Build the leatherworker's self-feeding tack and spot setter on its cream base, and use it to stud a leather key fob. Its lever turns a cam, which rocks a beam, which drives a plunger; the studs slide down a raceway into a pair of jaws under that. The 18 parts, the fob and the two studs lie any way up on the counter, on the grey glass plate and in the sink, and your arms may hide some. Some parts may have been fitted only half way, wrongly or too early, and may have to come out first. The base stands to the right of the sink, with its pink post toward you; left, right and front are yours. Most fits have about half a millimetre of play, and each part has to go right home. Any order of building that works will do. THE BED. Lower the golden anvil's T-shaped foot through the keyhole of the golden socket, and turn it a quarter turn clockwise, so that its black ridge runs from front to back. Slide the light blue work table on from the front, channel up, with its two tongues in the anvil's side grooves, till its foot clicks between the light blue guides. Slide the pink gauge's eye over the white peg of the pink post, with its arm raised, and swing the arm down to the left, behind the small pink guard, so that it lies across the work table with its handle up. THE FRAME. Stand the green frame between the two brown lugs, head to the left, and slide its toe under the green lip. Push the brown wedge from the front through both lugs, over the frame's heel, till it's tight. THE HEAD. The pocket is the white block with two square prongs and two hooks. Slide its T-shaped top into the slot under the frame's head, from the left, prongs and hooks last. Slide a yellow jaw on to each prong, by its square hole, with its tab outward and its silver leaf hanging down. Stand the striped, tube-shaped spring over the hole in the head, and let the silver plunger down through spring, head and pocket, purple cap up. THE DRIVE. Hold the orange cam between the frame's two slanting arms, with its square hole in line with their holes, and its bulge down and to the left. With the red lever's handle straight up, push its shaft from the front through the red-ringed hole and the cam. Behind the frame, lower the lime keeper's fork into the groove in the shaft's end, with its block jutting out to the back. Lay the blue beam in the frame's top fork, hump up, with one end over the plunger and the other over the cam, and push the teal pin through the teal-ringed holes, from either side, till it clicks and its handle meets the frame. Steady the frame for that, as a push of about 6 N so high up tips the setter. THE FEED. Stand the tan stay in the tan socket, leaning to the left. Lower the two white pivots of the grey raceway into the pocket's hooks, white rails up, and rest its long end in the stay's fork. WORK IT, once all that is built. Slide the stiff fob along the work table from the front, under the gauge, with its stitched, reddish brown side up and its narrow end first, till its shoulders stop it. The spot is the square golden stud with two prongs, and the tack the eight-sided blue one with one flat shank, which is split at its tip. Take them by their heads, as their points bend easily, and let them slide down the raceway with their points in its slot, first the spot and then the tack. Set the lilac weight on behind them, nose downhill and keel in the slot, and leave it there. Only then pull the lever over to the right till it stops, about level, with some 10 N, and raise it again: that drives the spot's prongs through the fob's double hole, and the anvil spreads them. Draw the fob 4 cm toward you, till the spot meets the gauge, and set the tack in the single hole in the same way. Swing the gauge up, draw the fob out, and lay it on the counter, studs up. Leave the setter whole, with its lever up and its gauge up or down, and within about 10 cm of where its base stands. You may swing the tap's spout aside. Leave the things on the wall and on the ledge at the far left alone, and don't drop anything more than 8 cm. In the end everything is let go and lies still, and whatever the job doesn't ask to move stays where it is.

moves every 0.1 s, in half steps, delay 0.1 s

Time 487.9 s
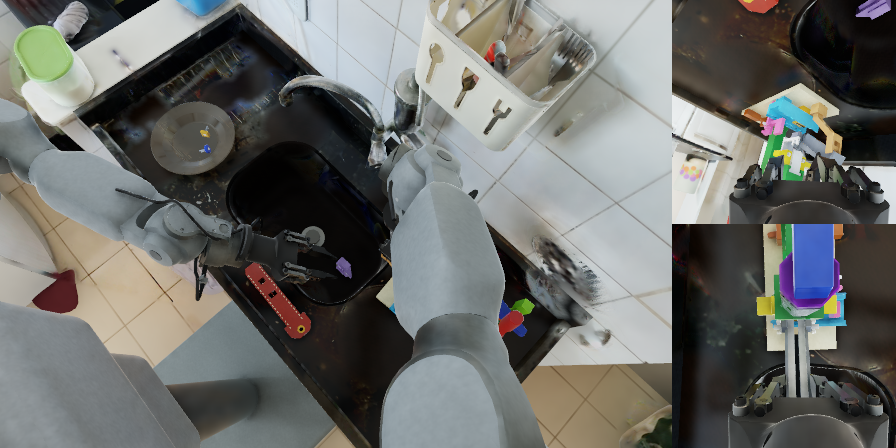C570 R532702306503600497433500426028e525575233 L502691297585551491499519598040e357649342

hold
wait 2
R499502499499500499515
R499502499500500500515
R499502499500500500513
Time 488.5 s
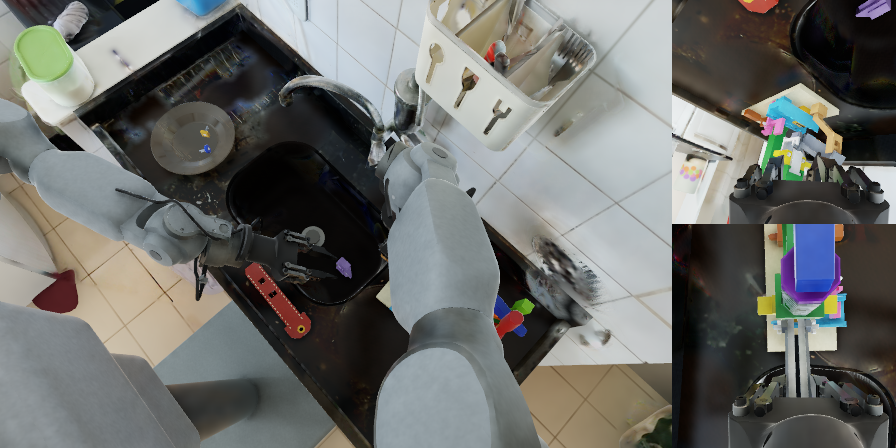C570 R532702306504600496434500425033e524575234 L502691297585551491499519598040e357649342

hold
hold
hold
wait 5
R500486503 L479516498501514499517
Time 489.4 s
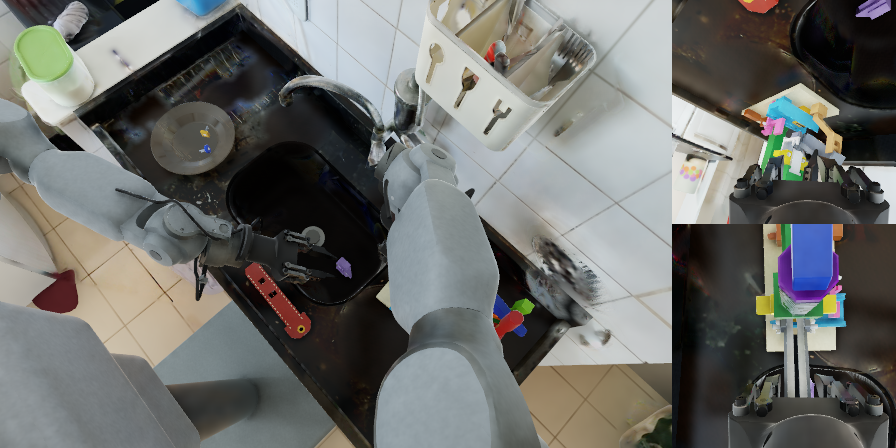C570 R531702306504600496433500425041e524575234 L502691297585551491499519598040e356648342

R499472501 L458532496504528496517
R498448504 L445550505507532499512
R496434504 L445552502507532499500
R498454507 L446548504509530497500
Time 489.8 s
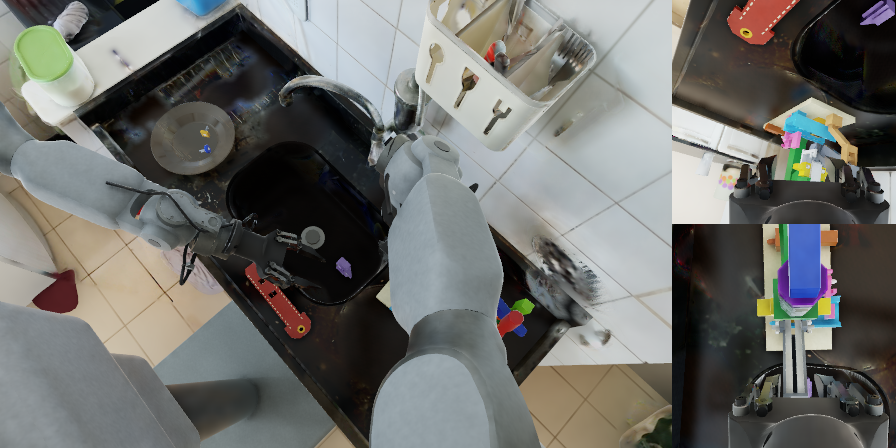C570 R531696306504600496433499426041e523572233 L494696295584549475520516597056e349641342

R498482504 L446548504509530497500
L446548504507532499500
L446548506507532499500
L449546509509530497500
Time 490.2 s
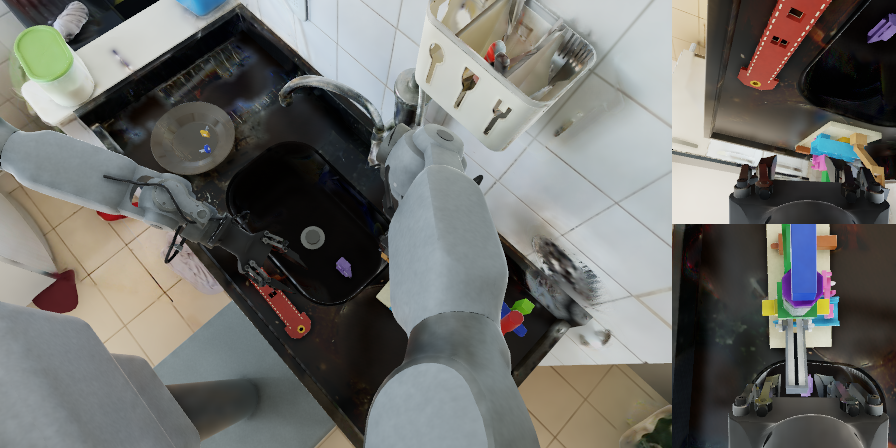C570 R531692306504600496433500425041e522569232 L483704293577548458543510590056e344636342

L449548507509530497500
L453544505509528497500
L460536507507524499500
L469528504504518499500
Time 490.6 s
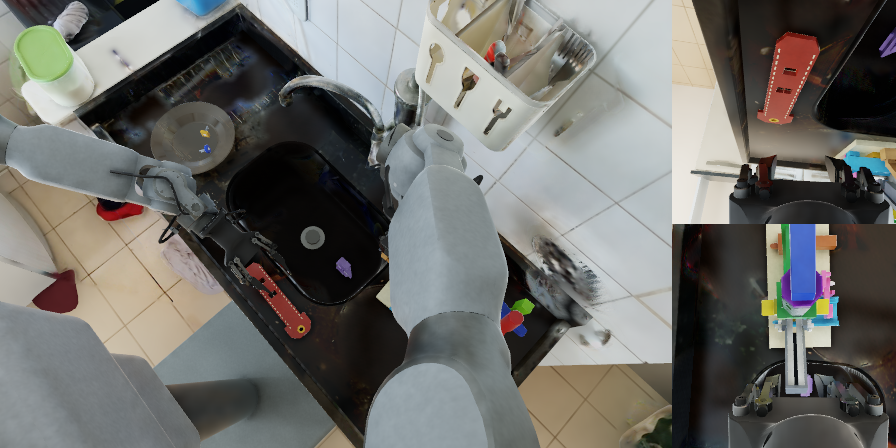C570 R531692306504600496433500425041e522569232 L473712293567549444562504578056e343635342

L486518505501510499500
L486516502501508499500
L484514501503510500500
L484516501503510500500
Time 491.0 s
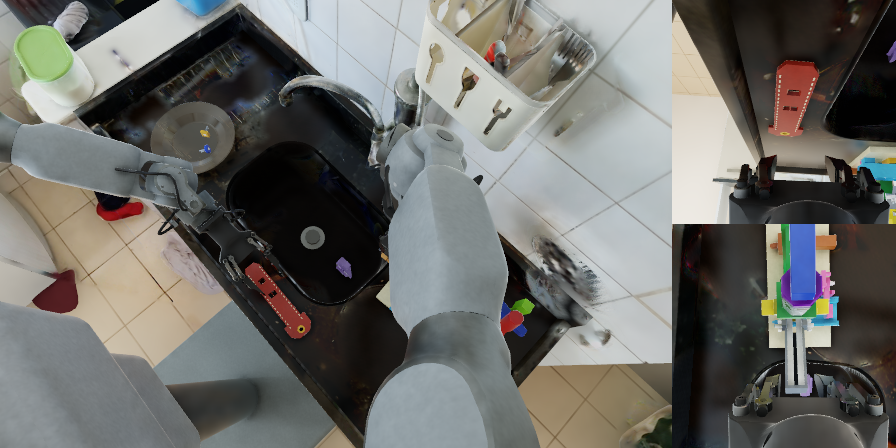C570 R531692306504600496433500425041e522569232 L468716293562549440569502573056e344635342

L490510501501508499500
L490510501501506499500
L491510503501506499500
L492510500503506500500
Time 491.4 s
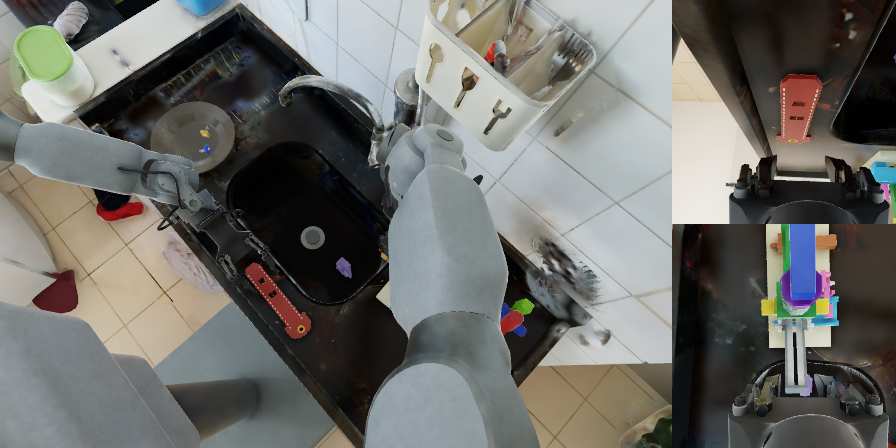C570 R531692306504600496433500425041e522569232 L466717293559550437573501569056e344635342

L493510501503506500500
L494506500
L497504503
hold
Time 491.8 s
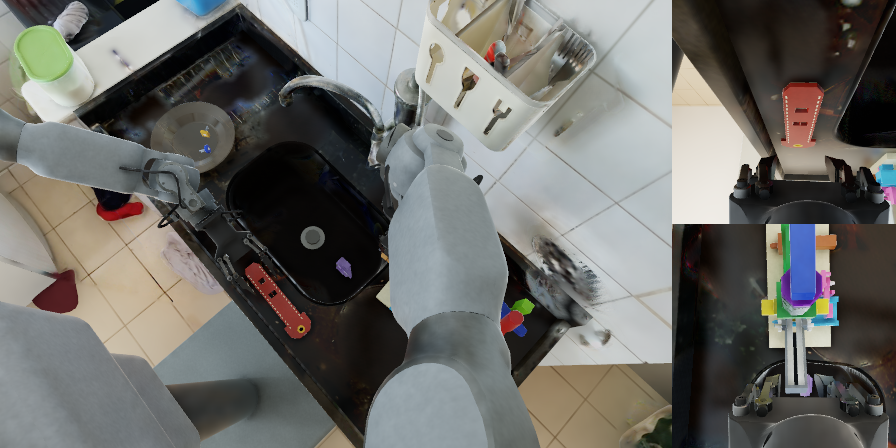C570 R531692306504600496433500425041e522569232 L464719293557550435575500566056e345636342

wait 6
L506522495
L509540489
L506538486500502500500
L508528488
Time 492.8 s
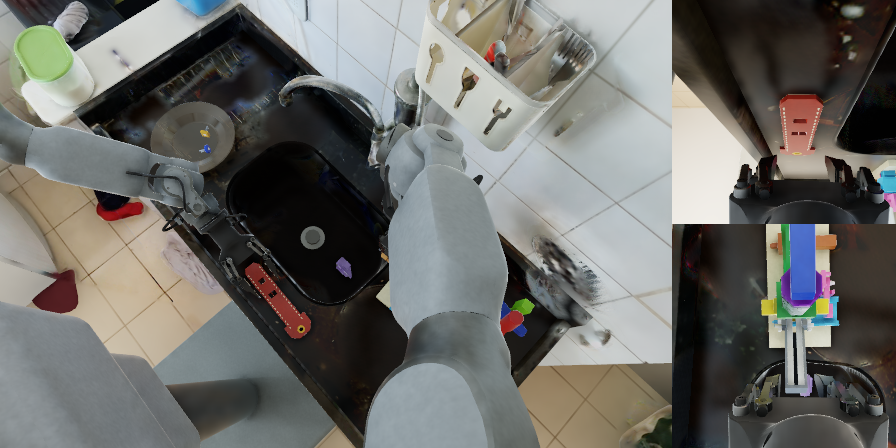C570 R531692306504600496433500425041e522569232 L465723292557550435575499566056e347638342

L513522488
L512520483
L506518486
L506514489
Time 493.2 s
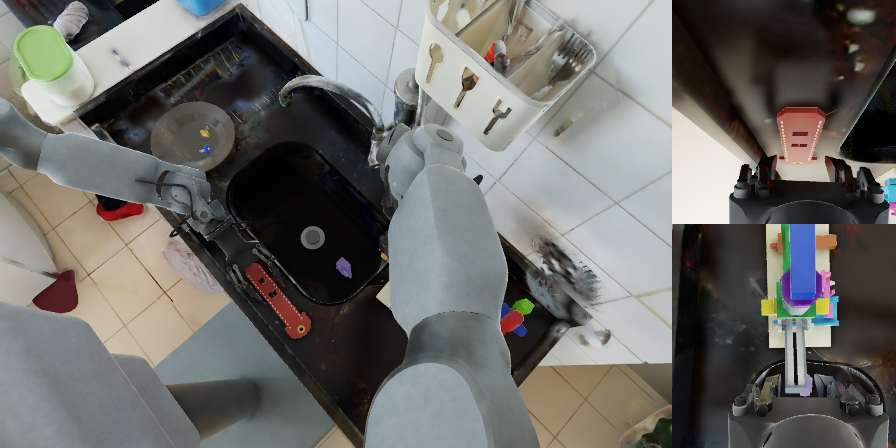C570 R531692306504600496433500425041e522569232 L468727290557550435576499565056e350642342

L505512490
L506510489
L508510488
L508510488
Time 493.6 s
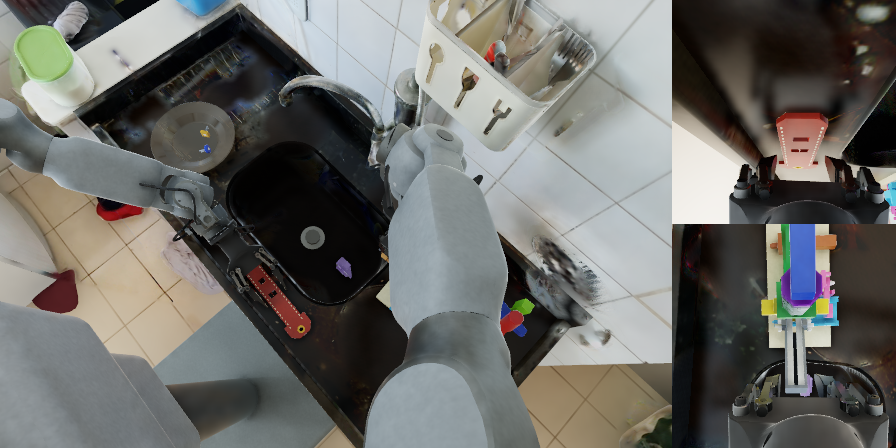C570 R531692306504600496433500425041e522569232 L469729288557550435576499566056e351643342

L505506493
L500504497
hold
hold
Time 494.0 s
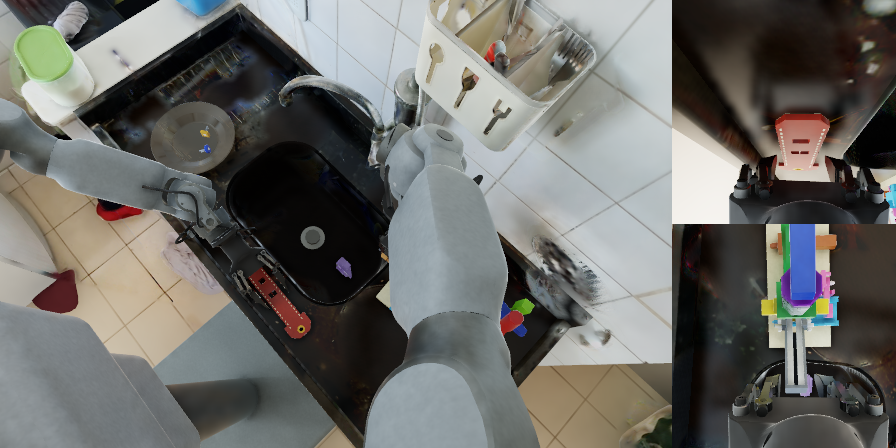C570 R531692306504600496433500425041e522569232 L470730287557550435575499566056e352644342

hold
L499502496
L499500496
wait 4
L499500499500500500460
L500500500500500500460
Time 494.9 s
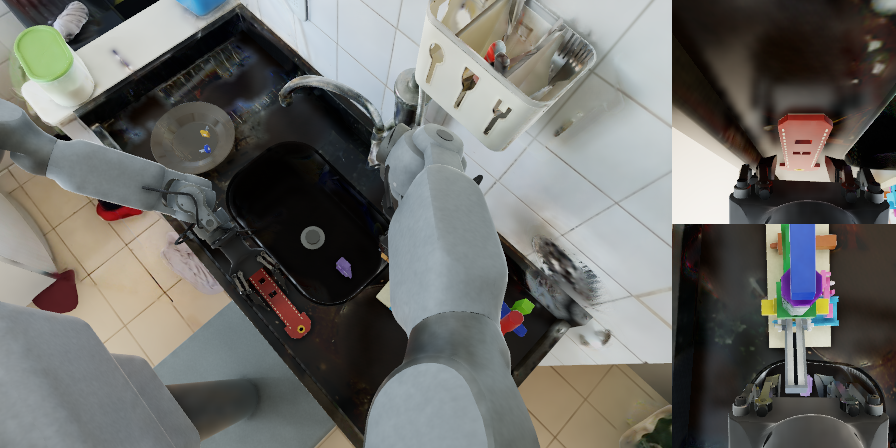C570 R531692306504600496433500425041e522569232 L470730287557550435575499566051e352645342

L500500500500500500460
L500500500500500500463
L500500500500500500463
L500500500500500500463
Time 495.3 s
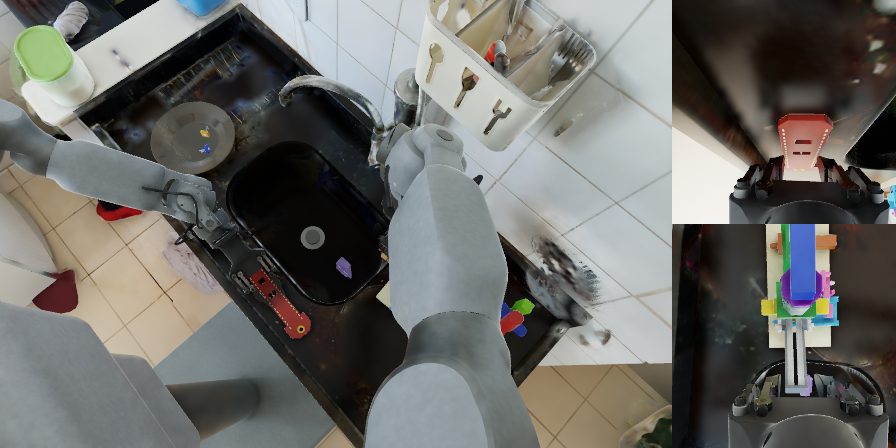C570 R531692306504600496433500425041e523569231 L470730287557550435575499566038e352645342

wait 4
R475500493514502503528 L500492500
R447500487527506508528 L500484500
R433496475531506512520 L501464501
R434494476531506512505e526482408 L504446502
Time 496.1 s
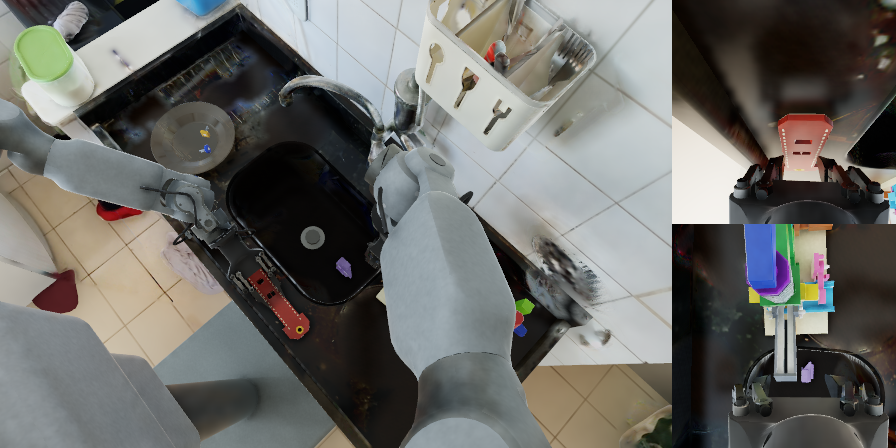C570 R524693306501600508432507427067e526568223 L469729286557551435575500566038e351643342

R441494478528506512500e513478423 L516438520510502499490
R453494476524506508500 L524438538519504496490
R463496480520506506500 L529440544521502494490
R457498483521504508500e509496448 L525444542521502497490
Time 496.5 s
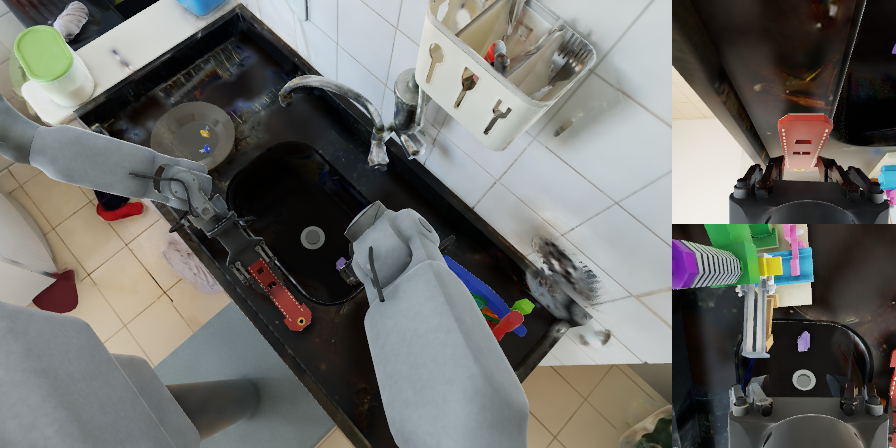C570 R513692302495596527428515432069e531567208 L471719291556556439576495565038e349638344

R455496487524504508500e505494449 L525442542521504497490
R461498479520504506500 L528442542520504495490
R460498480520504506500 L525444542521502497490
R458498484521506508500 L524444541521502497490
